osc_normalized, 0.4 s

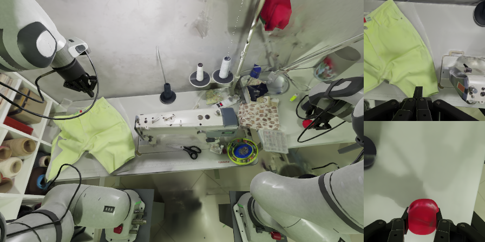R 405 -633 111, 1 0 -100, -98 -21 -1, 40. L 409 404 381, -1 0 -100, 16 -99 0, 0. Camera 4 -14 890, 47 6 -88, 3 -100 -5

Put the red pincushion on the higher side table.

[-0.001, 0.006, -0.093, 0.000, 0.000, 0.000, 0.98, 0.008, -0.111, 0.040, -0.002, -0.003, 0.000, 0.99]
